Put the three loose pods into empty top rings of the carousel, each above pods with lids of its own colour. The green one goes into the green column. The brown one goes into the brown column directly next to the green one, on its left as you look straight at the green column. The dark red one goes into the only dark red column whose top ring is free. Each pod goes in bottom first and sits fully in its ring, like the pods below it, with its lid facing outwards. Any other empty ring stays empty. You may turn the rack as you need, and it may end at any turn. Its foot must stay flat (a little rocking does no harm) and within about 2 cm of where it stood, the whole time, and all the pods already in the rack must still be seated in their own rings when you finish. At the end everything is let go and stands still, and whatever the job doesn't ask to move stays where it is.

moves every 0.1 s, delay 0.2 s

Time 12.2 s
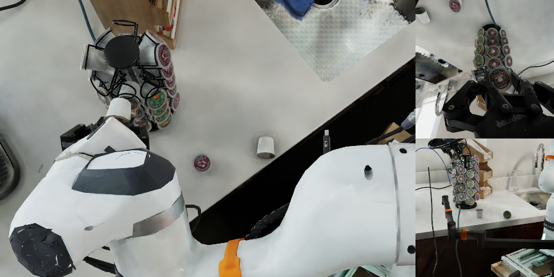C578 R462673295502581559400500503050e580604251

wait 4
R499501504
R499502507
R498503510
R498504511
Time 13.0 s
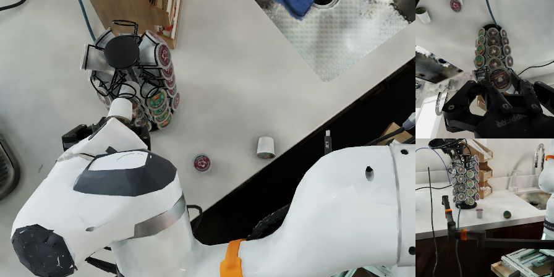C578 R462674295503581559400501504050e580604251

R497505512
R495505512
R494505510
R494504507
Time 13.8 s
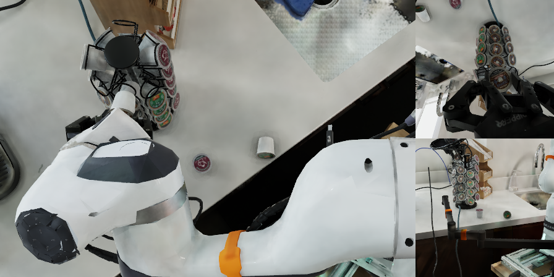C578 R463675299503581559400500505050e580604252

R496501504
R497501503
R498500501
hold
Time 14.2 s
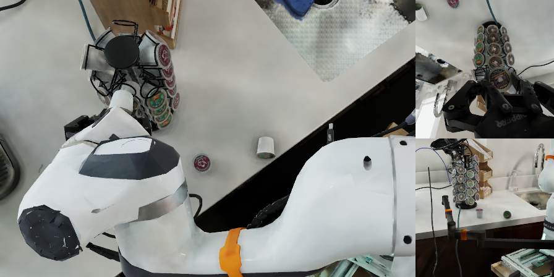C578 R462675300502581559400500503050e580604252

hold
hold
R499500500
R498500501
R498500501
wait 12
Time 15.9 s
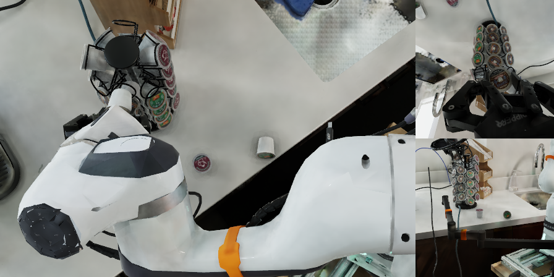C578 R461675300501581559400500503050e580604252

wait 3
R501501502
R501502504
R501503507
R501504508
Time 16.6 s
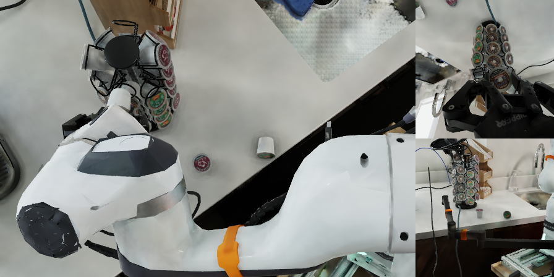C578 R461675300501581559400499503050e579604252

R500503506
R499503503
R499502501
hold
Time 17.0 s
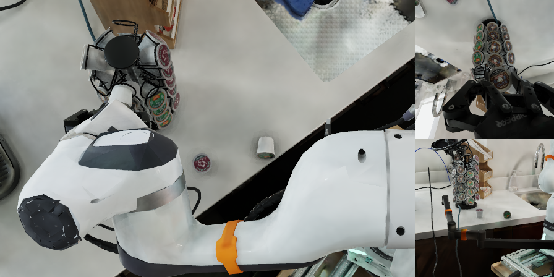C578 R461676302502581559400500503050e579604253

hold
hold
hold
hold
hold
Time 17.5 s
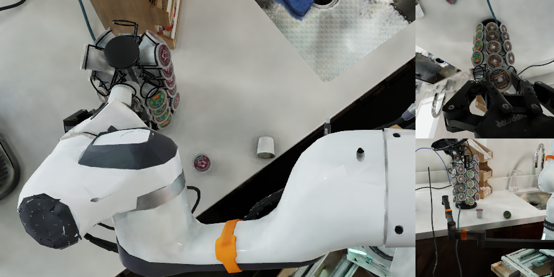C578 R461676302501581559400500503050e579604253

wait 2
R502503506
R502505511
R502505512
R502506512
R502506511
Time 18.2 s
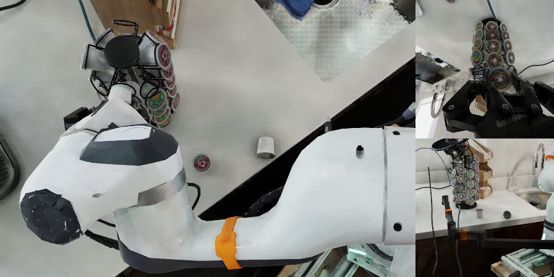C578 R461677305501581559400500503050e579604254

R502505509
R502504508
R502504508
R502504508
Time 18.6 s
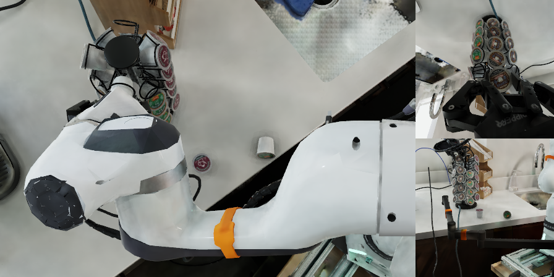C578 R461678308501581559400500503050e578604254

R502504508
R502503506
R501502503
hold
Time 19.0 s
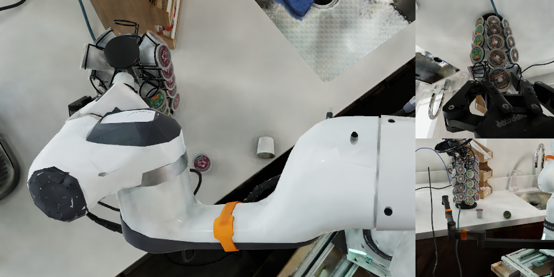C578 R462679310501581559400500503050e578604255

hold
hold
R501500500500500500514
R501500500500500500508
R501500500500500500507
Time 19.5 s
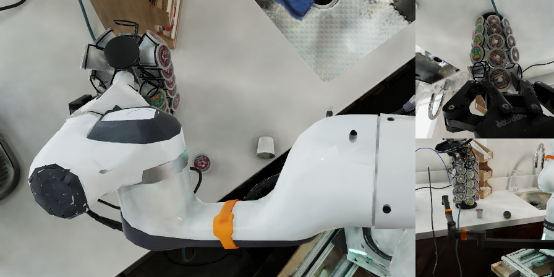C578 R462679310501581559400500503050e578604255

hold
hold
hold
hold
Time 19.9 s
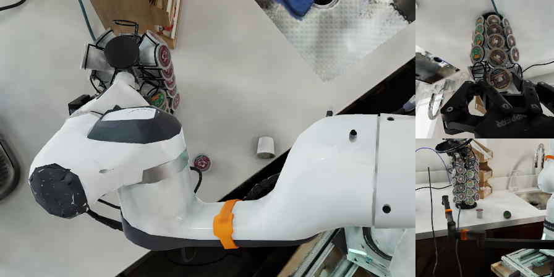C578 R462680310501581559400500502057e579604255

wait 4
R503492488500498498500
R505485477500496496500
R513490474500491491500
R523496476500487486500
R531505481499484482500
R535512485498483480500
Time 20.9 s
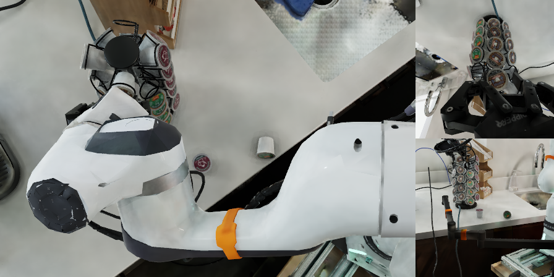C578 R462678305500580560400505493057e580604253

R536516487497482479500
R536517487497482480500
R536517488497482480500
R535516489497482481500
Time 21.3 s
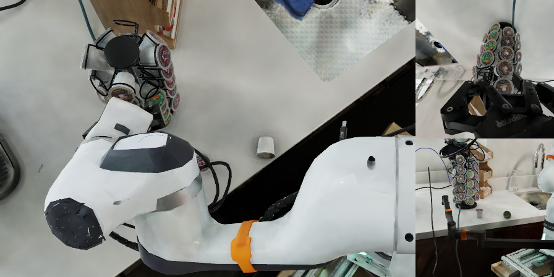C578 R471683302505579561408528472057e584602250

R533516489497481481515
R532517489496481481515
R531517489496481481512
R531517490496481482500
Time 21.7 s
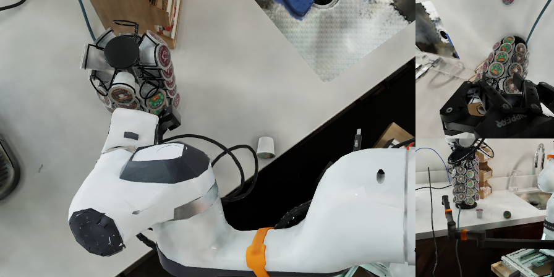C578 R478688301509578562421544456068e587601248

R531517490496481482500
R531517490496480482500
R531516490497480482500
R530516490497480482500
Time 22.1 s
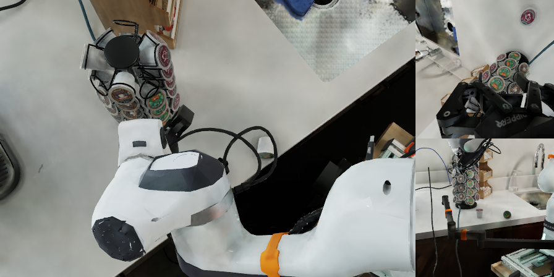C578 R487695300513577562445558440072e590601245

R530515491497480482500
R529514491498480483500
R528514492498480483500
R528513493498480483500
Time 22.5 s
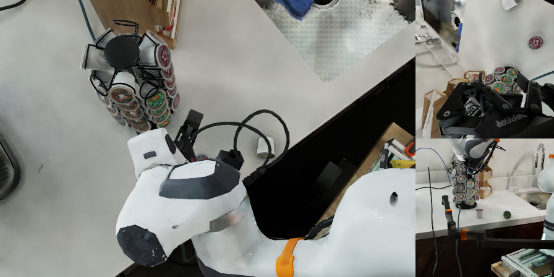C578 R495701298515576563471564429072e594600243

R527512494499479483500
R526512495499479483500
R526512495500479483500
R526512495500479483500
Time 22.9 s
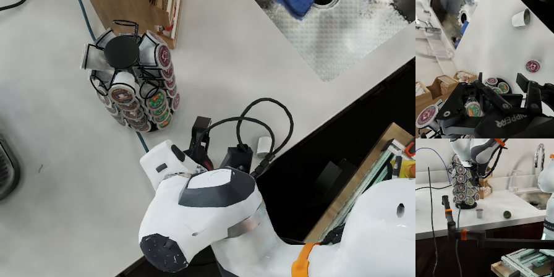C578 R503707296517574565499566425072e597600241

R525512495500479483500
R525512495499479483500
R525511495499479483500
R524511496499478483500
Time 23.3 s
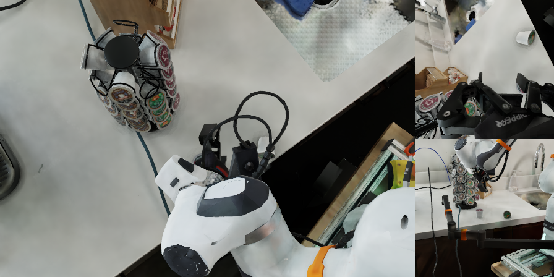C578 R511714295518572567528562427072e599600239

R524511496499478483500
R524511495499478483500
R524511495499479484500
R523511495500479484500
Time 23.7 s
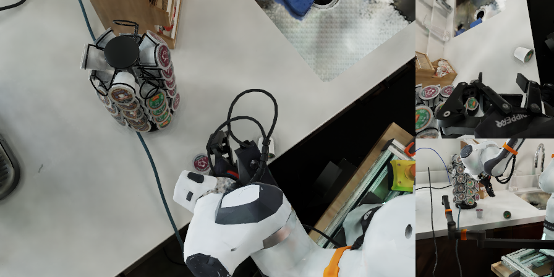C578 R519719294517570570555552435072e602600238

R522511495500479484500
R522512495499479484500
R521513496499479484500
R520513496499479484500
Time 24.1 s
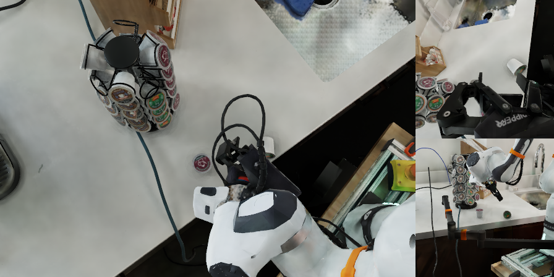C578 R527726292515568572576538448072e604600237

R520513497499479484500
R519514497499479484500
R517515497499479484500
R514514498499481486500
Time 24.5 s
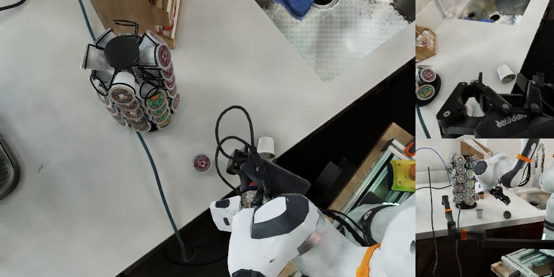C578 R533731292513566574590523463072e605600237

R509511498499485489500
R503510499499488492500
R499509500499491494500
R496509501499493496500
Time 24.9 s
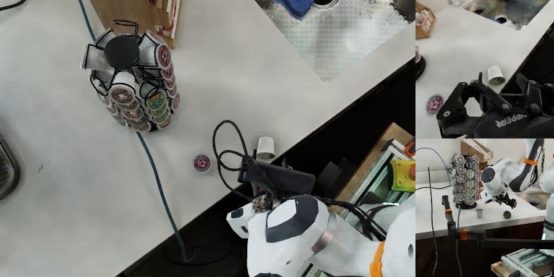C578 R539736292510565575597509479072e605600237

R495510501499494496500
R495510501498495497500
R495510501498496497500
R495510502498497497500
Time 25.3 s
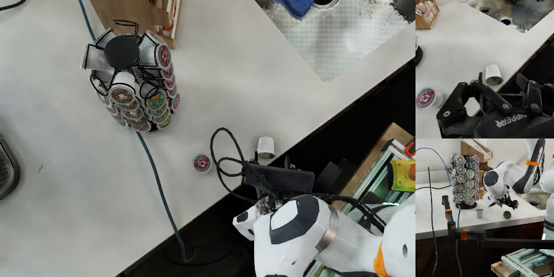C578 R540739292508564576599503487072e603600238

R495508503499498497500
R494506503
R493503502
R492501502
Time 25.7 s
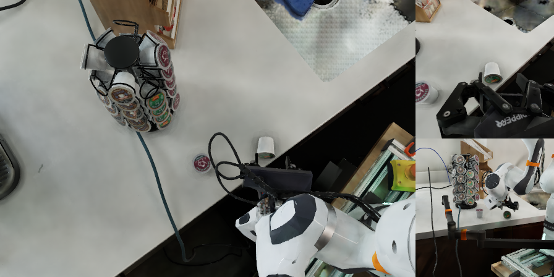C578 R540741292508564576600499491072e600600239

R491499503
R490498503
R491498503
R494499502
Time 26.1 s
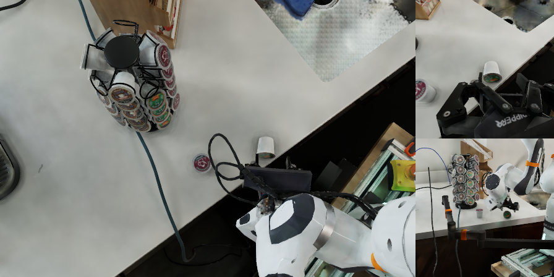C578 R540742292508565576600499491072e599600240

R497500500
hold
hold
hold
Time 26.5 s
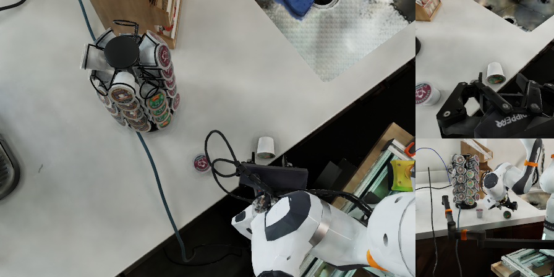C578 R538742292508565575599500490072e598600241

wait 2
R500507502
R500513503
R500518504
R500516503
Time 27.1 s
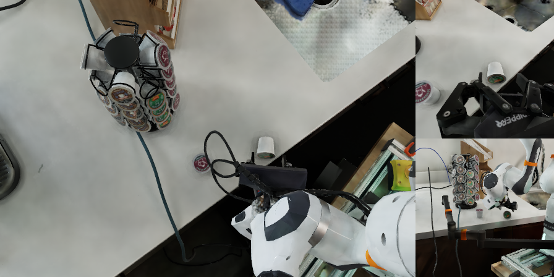C578 R538742293507565576600499492072e596600242

R500516504500502501500
R499514504
R499513505
R500513505500502502500
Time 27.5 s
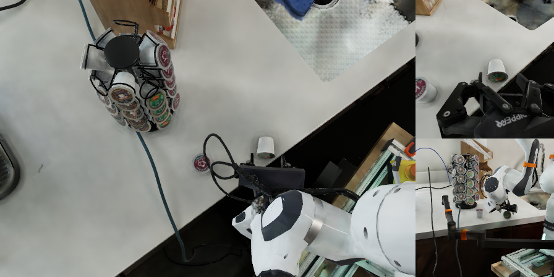C578 R538747293507565576600498493072e591601245

R500513505500502502500
R500513504500502502500
R501510504500503502500
R501507503500503502500
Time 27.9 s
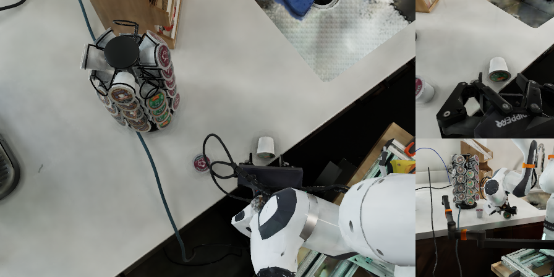C578 R538750294506565576600498493072e587601248

R500505502500503502500
R500503502
R501502502
R501501502
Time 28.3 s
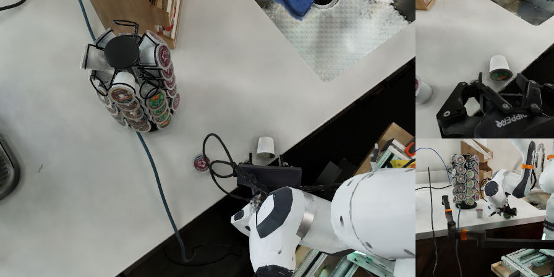C578 R538751294507565576600499492072e585602249

hold
hold
hold
hold
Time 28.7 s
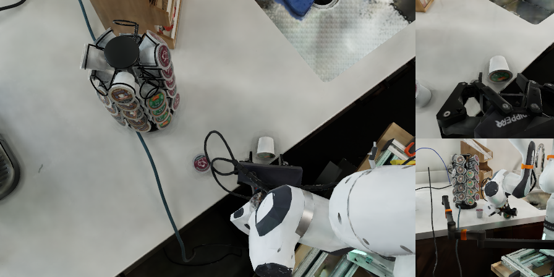C578 R538751295507565575600500490072e585602250

hold
hold
hold
hold
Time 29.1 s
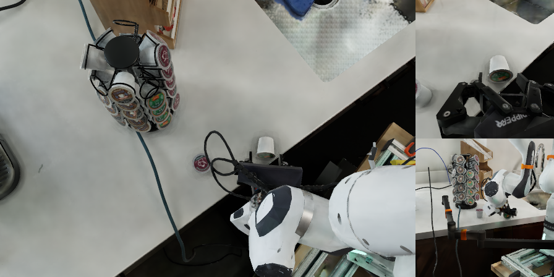C578 R538751295507565576600500491072e585602250

R501500500500500500460
R501500500500500500460
R501500500500500500460
R500500500500500500460
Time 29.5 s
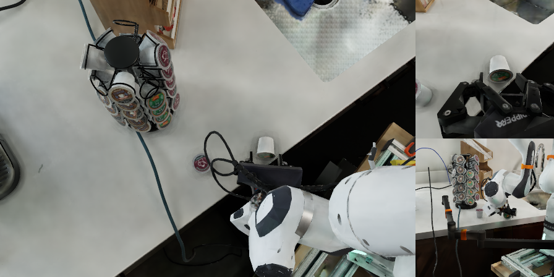C578 R538751295507565576600500491055e585602250

R500500500500500500460
R500500500500500500460
R500500500500500500460
R500500500500500500460
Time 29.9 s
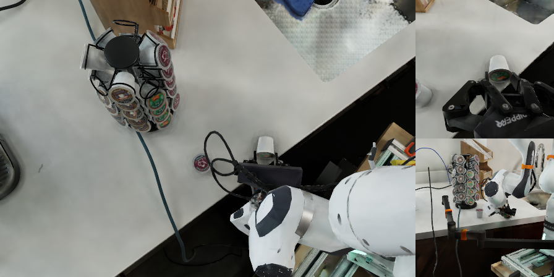C578 R538751295507565576600500491050e585602250

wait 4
R497485502496495499490
R494470504493491499490
R486450506488486498490
R483432508485483498490
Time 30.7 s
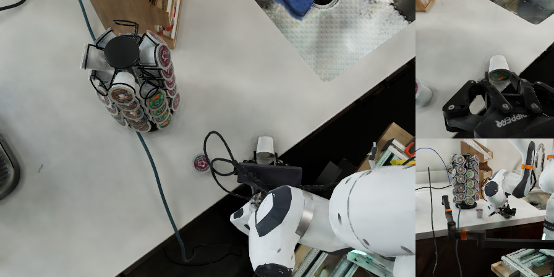C578 R536751295506567574600499493050e589601247

R474423507484481499490
R467421503483479501490
R462424499485478501490
R458430495487477501490
